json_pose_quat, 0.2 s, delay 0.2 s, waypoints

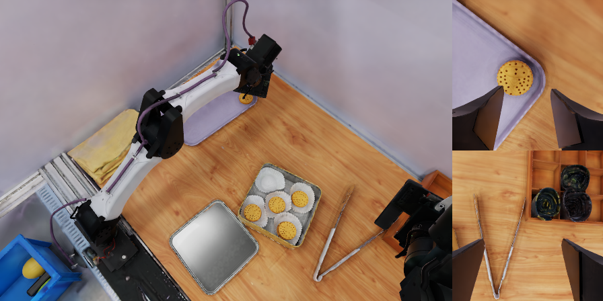R 468 -196 273, 82 -7 -57, 5 -98 19, 86. L 609 332 62, 53 29 -80, 51 -86 2, 54. Camera 156 2 764, 31 30 -90, 71 -71 0
{"right": {"position": [0.468, -0.196, 0.273], "rotation": [0.072, 0.883, 0.067, 0.459], "gripper": 0.086}, "left": {"position": [0.609, 0.332, 0.062], "rotation": [0.074, -0.914, -0.252, -0.309], "gripper": 0.054}}

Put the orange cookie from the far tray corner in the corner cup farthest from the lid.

{"right": {"position": [0.468, -0.196, 0.274], "rotation": [0.073, 0.883, 0.066, 0.459]}, "left": {"position": [0.608, 0.343, 0.068], "rotation": [0.098, -0.904, -0.270, -0.316], "gripper": 0.053}}
